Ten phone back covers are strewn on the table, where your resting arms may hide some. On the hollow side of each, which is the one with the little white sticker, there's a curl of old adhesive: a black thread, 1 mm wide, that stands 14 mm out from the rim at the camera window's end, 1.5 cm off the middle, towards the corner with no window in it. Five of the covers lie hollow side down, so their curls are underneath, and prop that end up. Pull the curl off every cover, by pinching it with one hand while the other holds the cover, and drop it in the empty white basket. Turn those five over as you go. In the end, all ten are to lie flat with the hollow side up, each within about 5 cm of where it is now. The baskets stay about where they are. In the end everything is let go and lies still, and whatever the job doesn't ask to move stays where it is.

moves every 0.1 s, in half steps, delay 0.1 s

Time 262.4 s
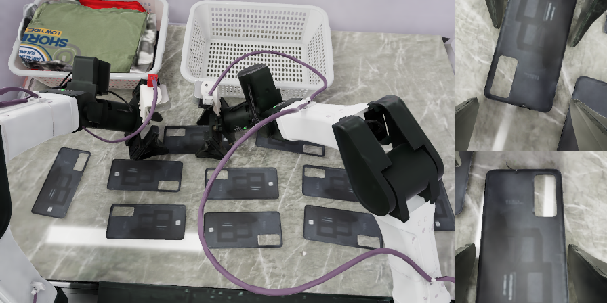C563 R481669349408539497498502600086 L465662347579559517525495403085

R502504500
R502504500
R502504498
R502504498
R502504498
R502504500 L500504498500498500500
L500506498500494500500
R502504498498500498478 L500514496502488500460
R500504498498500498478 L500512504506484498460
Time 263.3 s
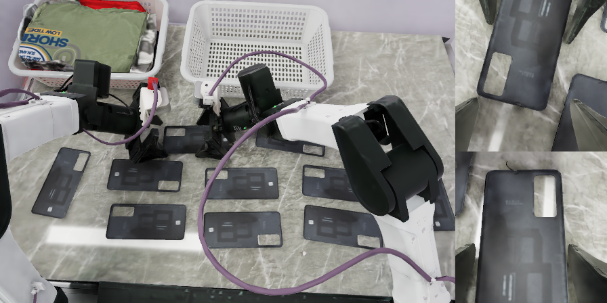C563 R481669349408539497497501600083 L465664345578560516525493404079

R500504498498500498483 L501502512510484497460
R502502498498500498489 L502488524516486497477
R502502500498502498489 L504480530518488497481
R502504498498500498489 L504482528518490497492
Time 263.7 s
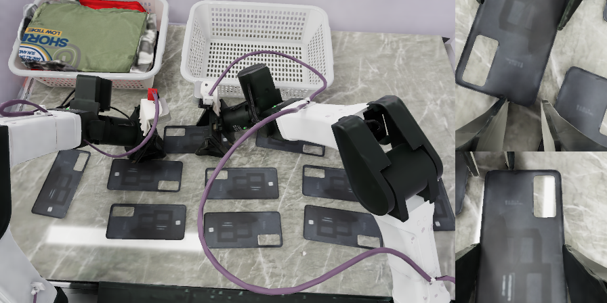C563 R481669349408539497497501600076 L464670343577561520532490406029

R502504498 L505484522514494495500
R502504498 L505486520514496497500
R502504498 L505486520512498497500
L505486520512498499500
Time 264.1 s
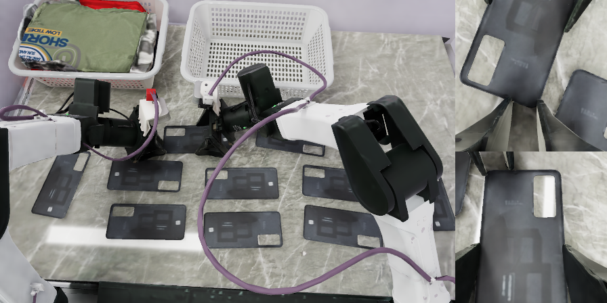C563 R481669349408539497497501600076 L463670343577560523535491407024

L505486520512498499500
L505486520512498499500
L505486520512500499500
L505486520512500499500
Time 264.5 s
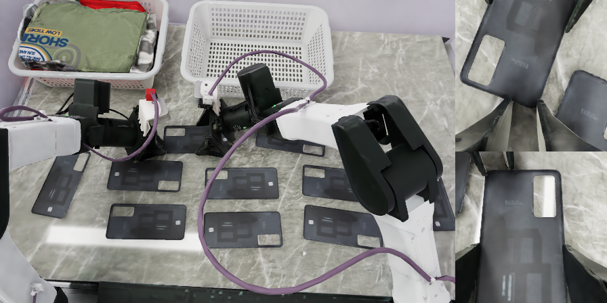C563 R481669349408539497497501600076 L463670343577560523535491407024

L505486520512500499500
L505486520512500499500
L505488518512500499500
L503488516510500499500
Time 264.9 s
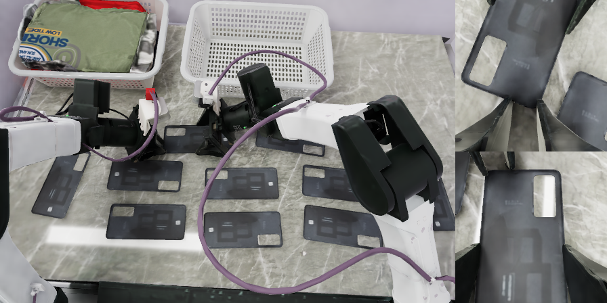C563 R481669349408539497497501600076 L464669344577559525536493407024

L502494502
L499500492
L499502488494502500500
L499502488494502500500
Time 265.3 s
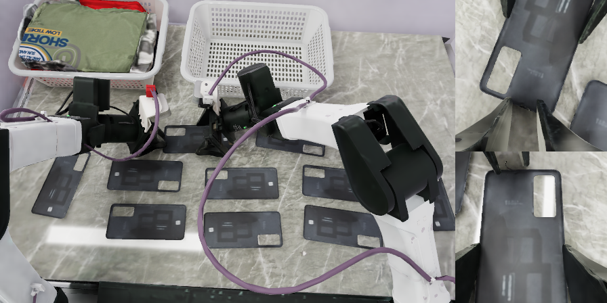C563 R481669349408539497497501600076 L464668347577557529536498407024

L499502488494500500500
L499502490
L500500494
L500502494
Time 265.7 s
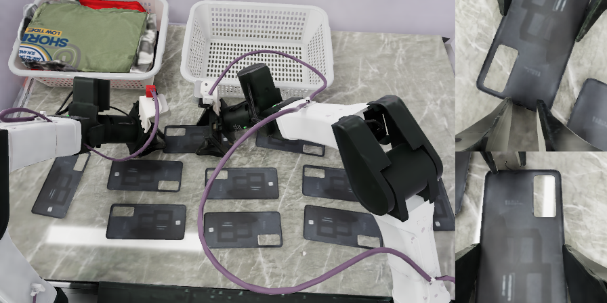C563 R481669349408539497497501600076 L464668346577558528536497407024

L500502496
hold
hold
hold
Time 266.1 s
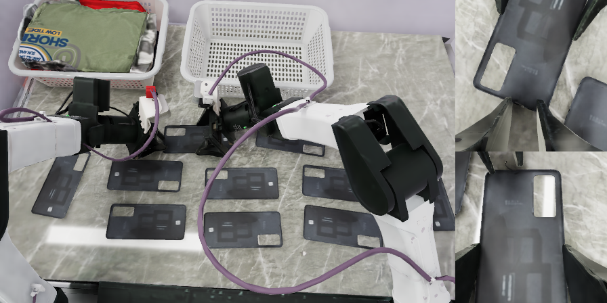C563 R481669349408539497497501600076 L464668346577558527536496407024

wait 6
L500500500500500500475
L500500500500500500475
L500500500500500500485
hold
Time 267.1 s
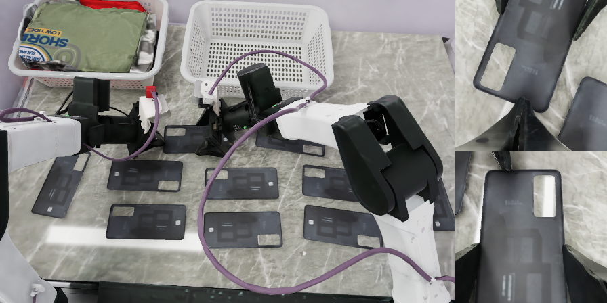C563 R481669349408539497497501600076 L464668346577558527536496407001

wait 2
L500500500
L502498502
L503488508504502498499
L505478512508502495499
L509460521516504493499
L512442529521506491499
L517426537527508488499
L519408545533508486499
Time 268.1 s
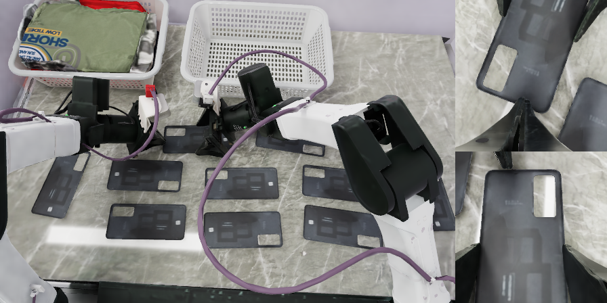C563 R481669349408539497497502600076 L464667346577557528536497407001

L515400549535510484499
L507404548531510486499
L499418540525508488499
L490430531519506491499
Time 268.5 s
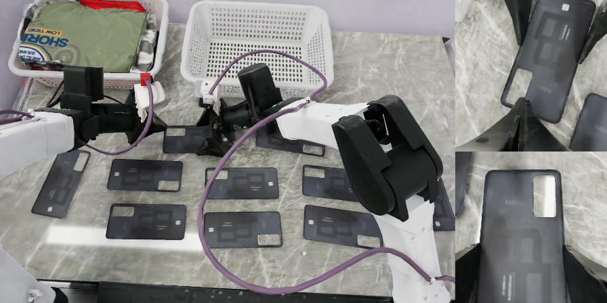C563 R481669349408539497497502600076 L466656350581550531533507406001

L485448521514504493499
L483462515510504495499
L489472513508504495499
L495478510506504496499
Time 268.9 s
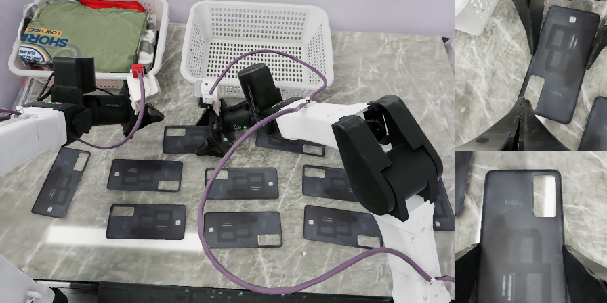C563 R481669349408539497497502600076 L465651352582547533532511406001

L497478512506502496499
L497478514506502496499
L495478514506502496499
L495480512506502498499
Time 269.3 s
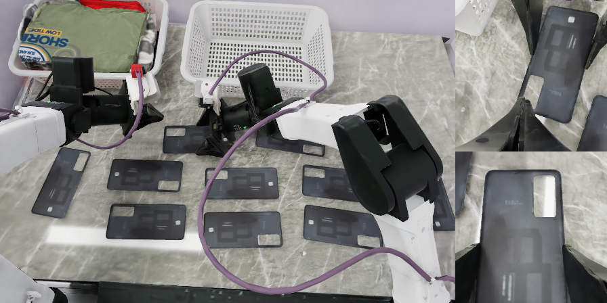C563 R481669349408539497497502600076 L465650352582546533531511406001

L497486508
hold
hold
hold
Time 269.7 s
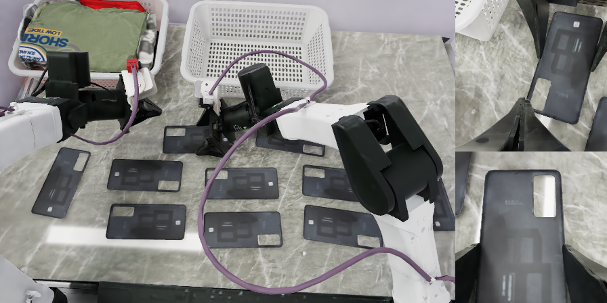C563 R481669349408539497497502600076 L464648353583545533531513406001

hold
hold
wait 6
R500498500500502500514
R500498500500500500512
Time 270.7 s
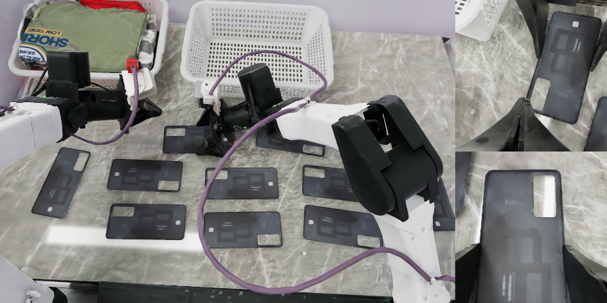C563 R481669349408539497497502600076 L464648353583545533530513406001

R500500500500500500510
R502498504
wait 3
L502498504
L504496506
R500492502 L508478526502494500499
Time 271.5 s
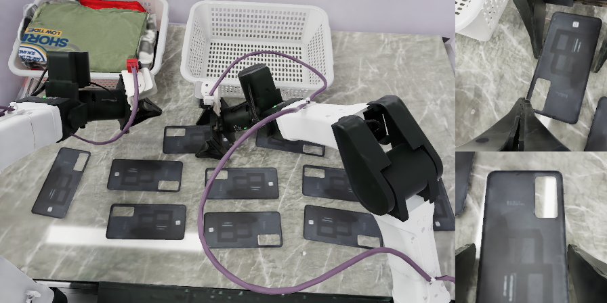C563 R481669349408538496496502600085 L464647354583545533530513406001

R498486504502502500500 L511462541502488502499
R494464502504502502500 L515436575504476502499
R488444501506500504500 L523420597502466504499
R492418497508500503500 L530422616494452500499
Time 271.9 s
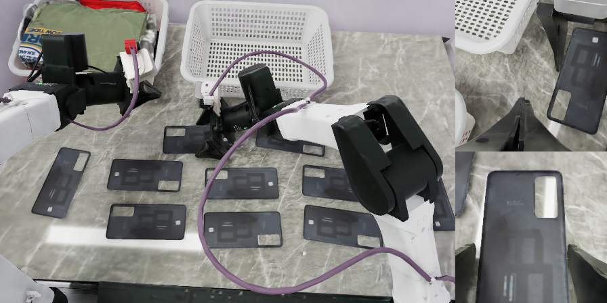C563 R481669349408539496497502600085 L465637361582542540535520408001

R491390491508500503500 L531436628486442499499
R519378485508496505500 L539476630472430494499
R541368481513494507500 L547506627463422488499
R583370480515492511500 L569540608459422485499
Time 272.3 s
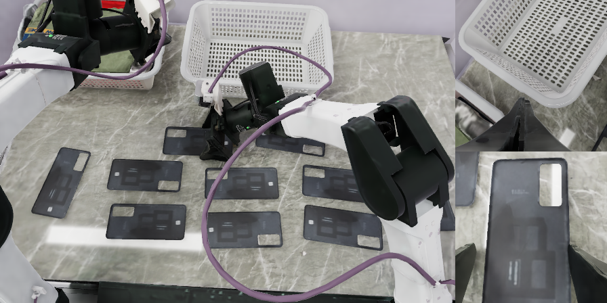C563 R485667345411546496501509600086 L472619381572538558554522419001

R615380486517492515500 L590560590459422483499
R642396492517494517500 L608578561461430483499
R648410492517496519500 L619584540463438484499
R644418490519498521500 L604598527467450490499
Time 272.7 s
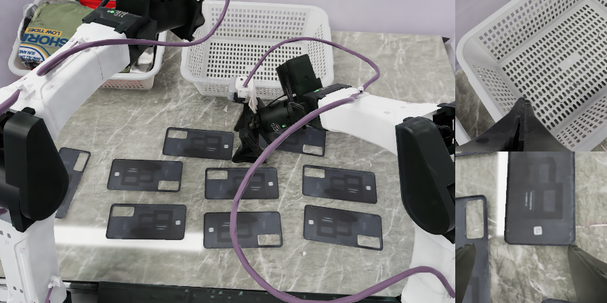C563 R506662342414551497506516599086 L490622393557542570576506435001

R638422491522500523500 L586604524472460496499
R633422511532502524500 L548620527472468502499
R630426529538504525500 L522630531474474508499
R612438551548504523500 L502618528477480510499
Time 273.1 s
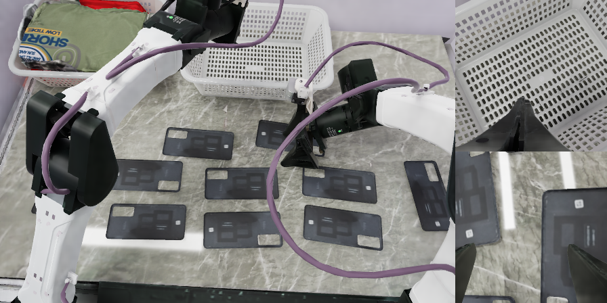C563 R533661339414551503516520597086 L505632396550549571583496444001

R594448562552502521500 L497600520483484509499
R556468564551496517500 L497570510488488507540
R530488564549492515500 L496546506492490505540
R504498558543490515500 L498530506496492502540
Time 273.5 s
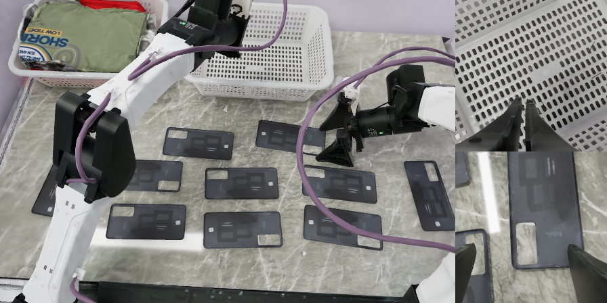C563 R551663343414549513523513596086 L506644398545557569585494448023

R494496555543490515500 L499526508498492502520
R488480555543492515500 L498530506498492502516
R489482551539494513500 L498528504498492502508
R491482547535494510500 L496502498502492500500
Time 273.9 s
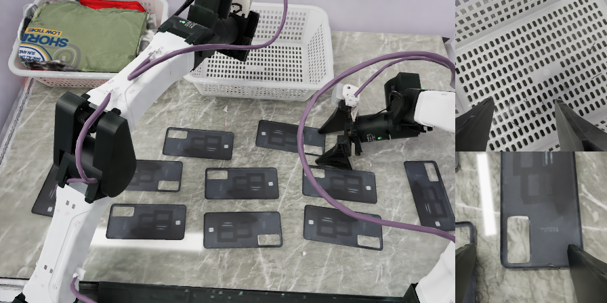C563 R552667343412546513520511597086 L505643398545556569586494449057

R493480545533496508500 L493478492508494497500
R495480542532496506500 L489450483512494493500
R497480542532496506500 L486412475519496491500
R497480542530496506500 L491382485527496486500
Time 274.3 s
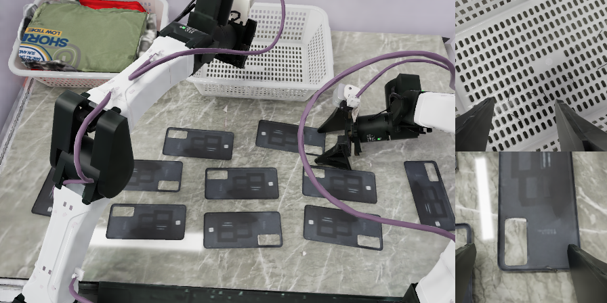C563 R551667344411544513520510598086 L503647395543560568586494450057

R497480542530496504500 L495372492531496484500
R497480540528496504500 L500404502525496486500
R496480536524498504500 L500450504516496493500
R498478528520498505500 L500482504508496495500
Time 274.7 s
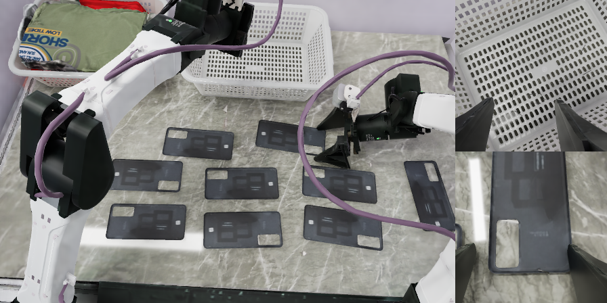C563 R551668346411543515519504598086 L503632393546550573586494449057

R495476520514498505500 L500494502504496498500
R495478512508498505500 L500494502504496498500
R494480506504498504500 L500494502506496498500
R496482504 L500494502504496498500
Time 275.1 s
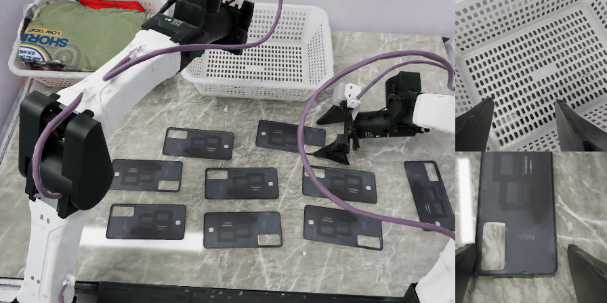C563 R551667349411542517518498598086 L503631393546549574586494450057

R498484504 L500494500
R498486504 L502482500506498498500
R500490500 L504482500
R500494498 L504484498
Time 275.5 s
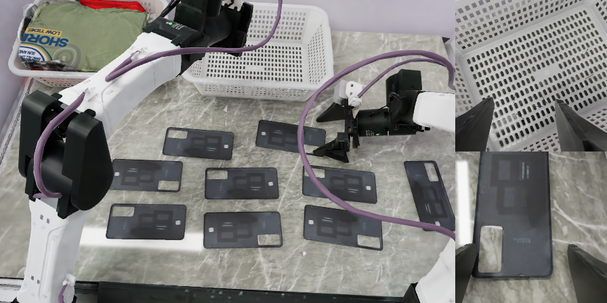C563 R551666350410541518518497598086 L502632394545549575587495451057

R500496496 L504486498
R500496496 L500492498
R500496498
R500496500
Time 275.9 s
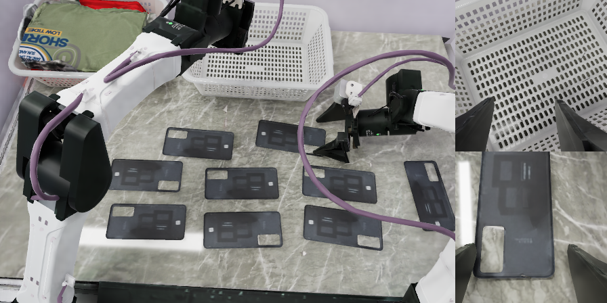C563 R551666349410541517518498598086 L503630394545547576587495451057

R500496500 L498506500
R500496502 L498506500
L498506500
L498506500
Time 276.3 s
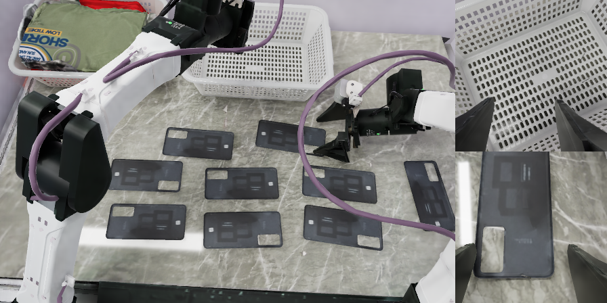C563 R551665349410541517518497598086 L503630394546547576587495451057

L498506500
L498506500
L498506500
L498506500
R500504498 L498506500
R500506496 L498506500
R500510494498500500500 L498506500
R499512492 L498506500
R497514492496500500500 L498506500
R497514490 L498506500
R499514490 L498506500
R499514490 L500504500
R499514490
R497514490
R497514490
R499512492
R500508496
R500506500
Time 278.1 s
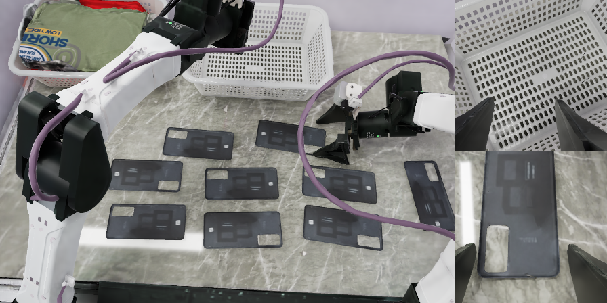C563 R551666348410541517518498598086 L503630393545547576587495451057

R500506500
R500506500
R500506498
R500506498
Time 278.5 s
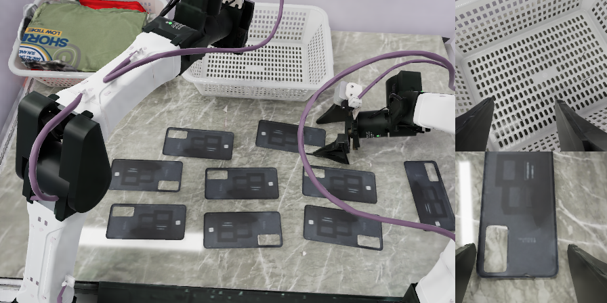C563 R551666348410541517518498598086 L503630393545547576587495451057

R500506498
R500506498
R500504498
R500504498
R500504498
R500508498
R500510498496500500500
R500514496
R500516496494500500500
R500512498
R500512498
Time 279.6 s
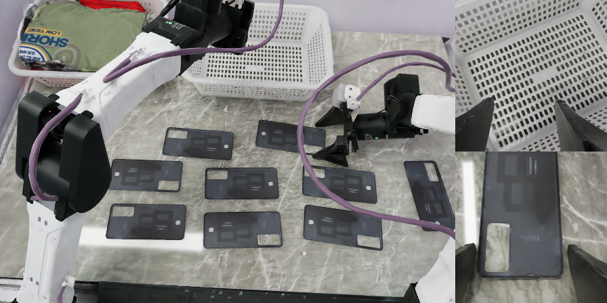C563 R551668348410541516518500598086 L503630393545547576587495451057

R500510498496500500500
R500510498
R500510498
R500510496
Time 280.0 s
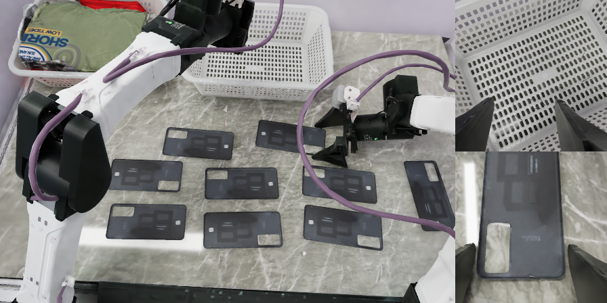C563 R551669348410540516518501598086 L503630393545547576587495451057

R500510496
R502510496
R502510496
R502510496
R502508498
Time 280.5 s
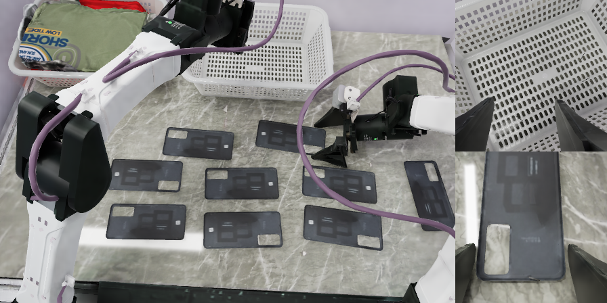C563 R550669348409539516517501598086 L503630393545547576587495451057

R504508498
R504508498
R504508498
R504508498
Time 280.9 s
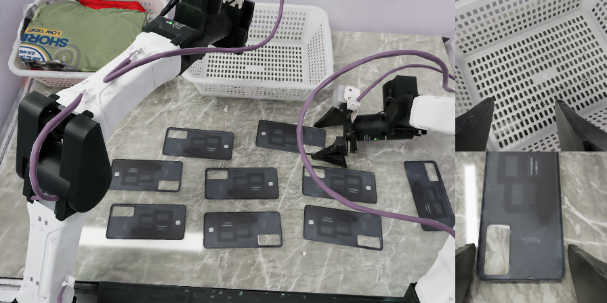C563 R550669348409539516517501598086 L503630393545547576587495451057

R504508498
R502508498
R502506498
R502506498
R502506498
R502506498
R502506498
R502506498
R502506498
R502506498 L506498496500504500500
R502506498 L511496491500508500500
R502506498498500498478 L530490476502516500528
R502506498498500498478 L547486461506526498528
R502504498498502498483 L566482441508538497520
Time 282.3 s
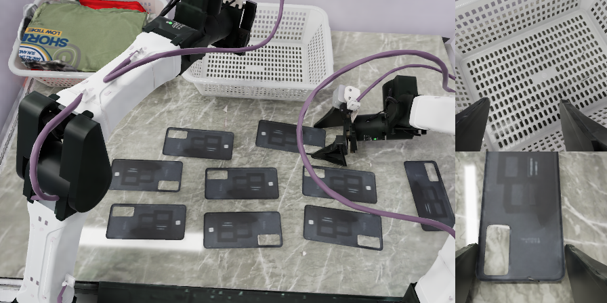C563 R550669348409539516517501599078 L503630393546547575586495450075

R502504498498502496489 L583478424510546497500
R502504498498502496489 L570468433510540497500
R502496500502502496489 L569444429516542493500
R502488504 L567430427519544491500
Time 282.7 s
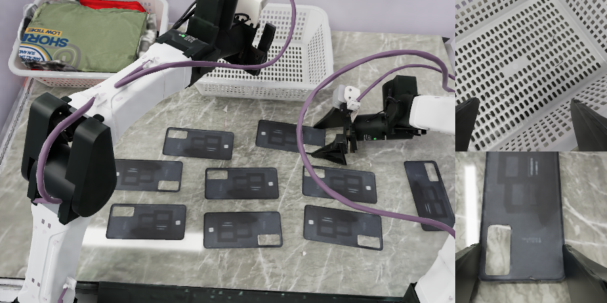C563 R550669348409539515517501599076 L513636386557550565577495437085

R502486504504502496490 L552432436517536491500
R502476504506500496490 L559440428517540491500
R500466506510498495490 L563450418515544491500
R500466506510498495490 L549460426514538493500
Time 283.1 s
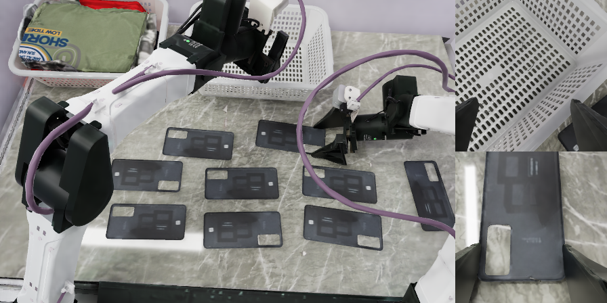C563 R550669348409539515517501599076 L520632379567546558566496425085

R498462504510492495490 L553462418514542493500
R494460502508488495490 L554462414515546491500
R494460504508490497490 L541460427515538491500
R490460503508486501490 L542464417515542491500
